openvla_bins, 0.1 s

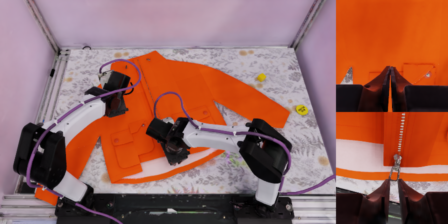R 27 178 960, -7 34 94, 91 -36 20, 14. L -195 -4 1004, -16 -4 99, 95 -27 14, 0. Camera 971, -2 -50 -86

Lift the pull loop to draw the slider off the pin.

134 122 122 128 120 122 0 136 119 134 133 136 142 0
